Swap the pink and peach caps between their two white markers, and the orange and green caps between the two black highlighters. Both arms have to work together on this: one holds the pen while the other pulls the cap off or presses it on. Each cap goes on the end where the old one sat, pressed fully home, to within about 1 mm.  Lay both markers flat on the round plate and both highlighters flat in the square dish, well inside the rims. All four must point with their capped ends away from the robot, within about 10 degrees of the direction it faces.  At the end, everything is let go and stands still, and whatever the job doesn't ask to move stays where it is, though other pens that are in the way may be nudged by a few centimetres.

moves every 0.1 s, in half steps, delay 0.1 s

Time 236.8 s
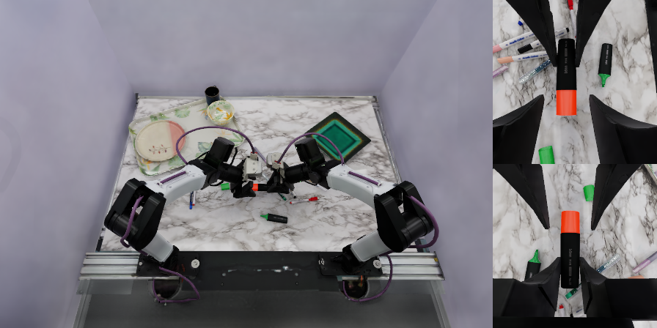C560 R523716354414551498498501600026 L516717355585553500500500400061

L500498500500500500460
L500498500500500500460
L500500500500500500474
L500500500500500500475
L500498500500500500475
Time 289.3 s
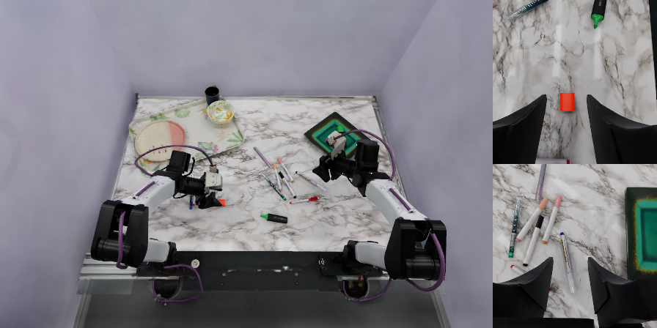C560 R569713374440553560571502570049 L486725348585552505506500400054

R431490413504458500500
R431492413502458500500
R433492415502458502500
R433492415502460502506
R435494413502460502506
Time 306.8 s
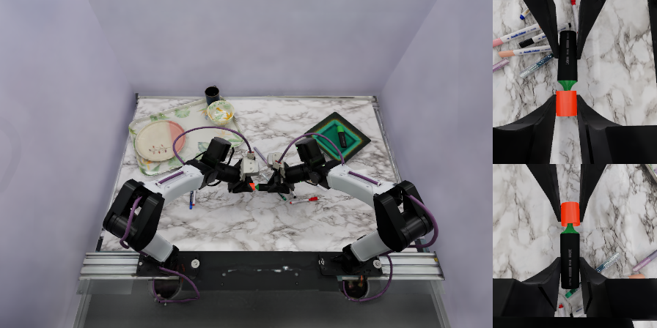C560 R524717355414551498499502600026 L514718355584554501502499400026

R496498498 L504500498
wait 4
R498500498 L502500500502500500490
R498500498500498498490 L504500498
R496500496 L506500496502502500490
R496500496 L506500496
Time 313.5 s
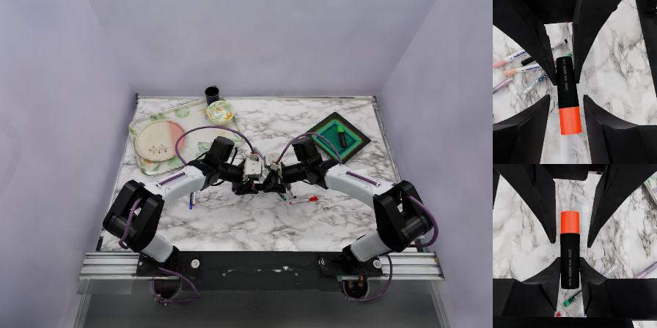C560 R520715354413549496494498600026 L518715354587549498496503400045

R522516494493504492490 L476524496493496509500
R526504496494502494490 L460512499496496504500
R532492500496504498490 L446502502
R539484509498508500490 L424492502500496498500
R541480515498512500490 L416478498504496496500
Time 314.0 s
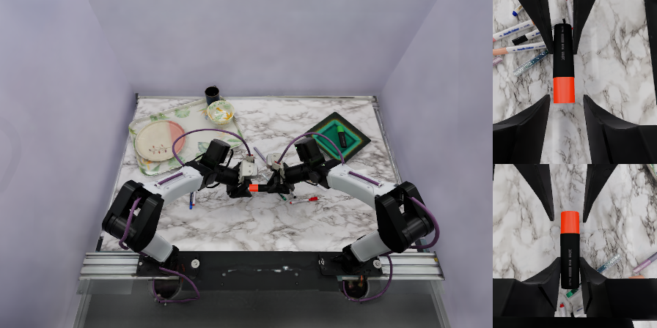C560 R524716354415552498498501600026 L511720354584555500501499400045

R537484515498510500490 L425470490504500494500
R538490519496514500490 L427470483501502492500
R540492527496518500490 L424472480499502492500
R543490535498524502490 L418474478497502492500
R530492526498518502490 L444476478499504490500
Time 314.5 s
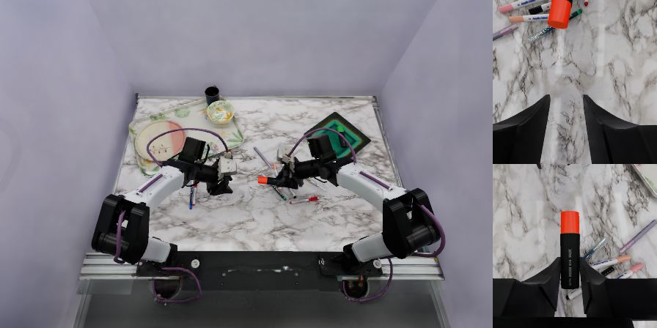C560 R532713360415552508509500600026 L493717356582556508509501400045

R537498533496526502490 L452472477499506490500
R545502545496532502490 L452466481501504488500
R543502545498532502490 L459464487503504488500
R552498558500538502490 L467460494507502487500
R551494562502540502490 L485460493507506487500
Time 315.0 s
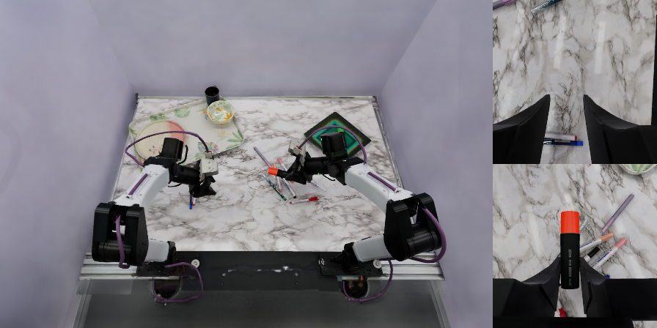C560 R542713367418553522527502596026 L480717354581558510514498401045

R542494555502534504490 L495462492507508485500
R551494560502538504490 L502464498507506485500
R555494564502540504490 L506466502505506486500
R546494557504534504490 L512468501505506488500
R551496562504538502490 L512468503505504488500
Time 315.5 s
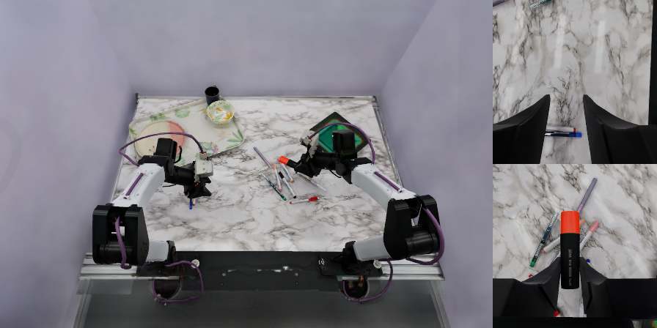C560 R553712377427553542551501586026 L477715353581558509512498401045

R553498566502540502490 L512472505505504488500
R546500559502536502490 L512472505505502486500
R555502566502540504490 L510474505505502488500
R559502572502542504490 L508480503503502490500
R551500564502536504490 L504488502504502494500
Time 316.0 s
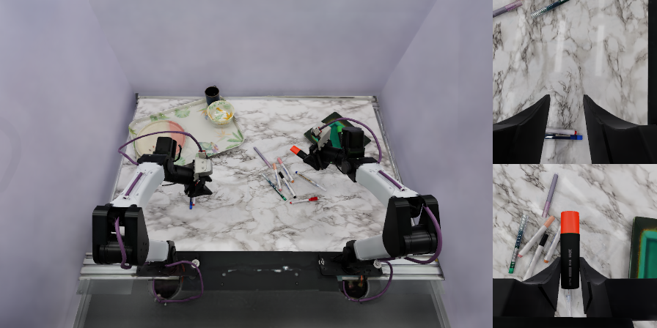C560 R562712385437553556567501574026 L478713353584554509511499401045

R557498572502540502490 L502494500
R558490578506542502490
R552484574508536501490
R558476584510540501490
R563472592512544501490
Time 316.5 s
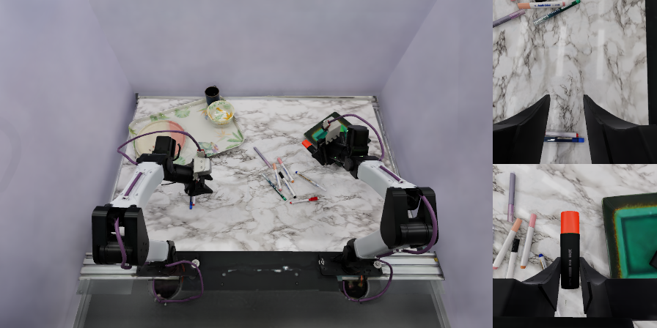C560 R572716392452556567582502557026 L479711354585552509510500401045

R554472584512538501490
R561474586512542501490
R567476587512544501490
R558474580512540501490
R565474585512542501490
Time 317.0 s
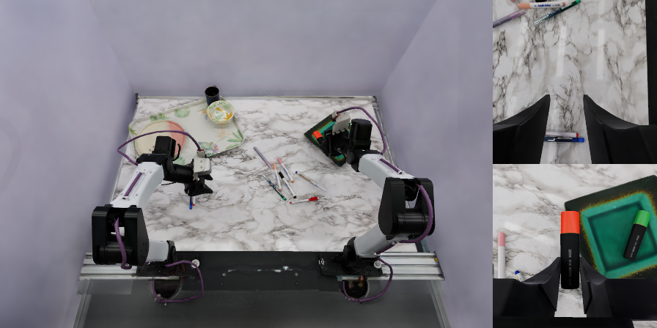C560 R584716404471557577594501534026 L479711354585552509510501401045

R569476587512546501490
R558476578512538501490
R556486572512536501490
R551496564512532501490
R541492559514526501490
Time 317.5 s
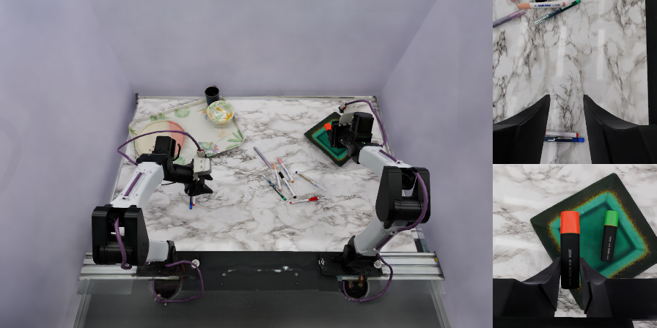C560 R592717411486557581599500517026 L479711354585552509510501401045

R534500554514520501490
R526500546514516501490
R522502547516514501490
R517498541514510501490
R513498535514508501490
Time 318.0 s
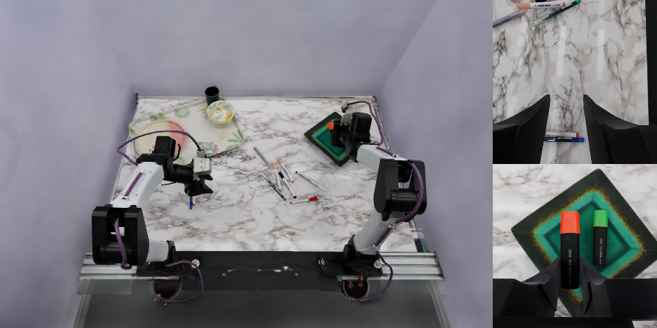C560 R596722415494557582600500507026 L479711354585552509510500401045

R510498531512506501490
R510502529512506501490
R510512523510506501490
R510512521508504499490
R507514518508504499490
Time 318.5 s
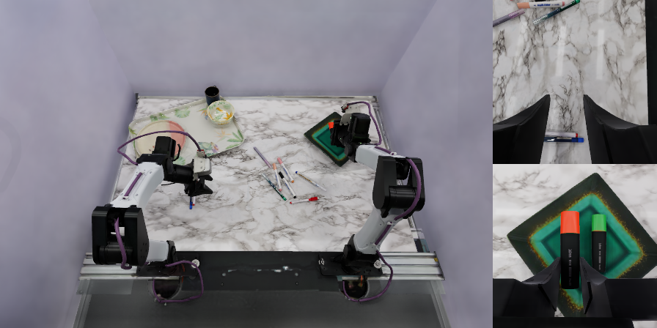C560 R596723417495555583600500506026 L479711353585552509510500401045

R507518516506504500490
R507516514506504500490
R507512514506504502490
R507508512506504502490
R507506512506504502490
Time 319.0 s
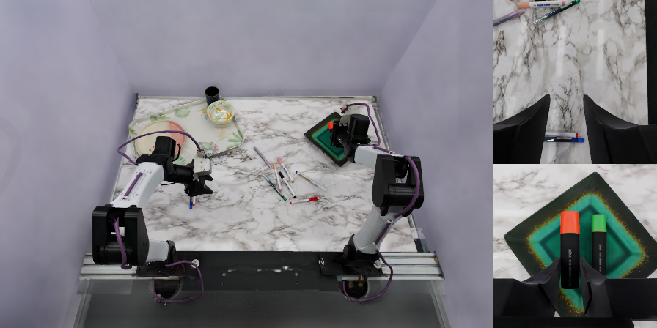C560 R596724417495554584600499506026 L479711353585552509510500401045

R507506512506504502490
R507506512
R507506510
R504504506
R502500504
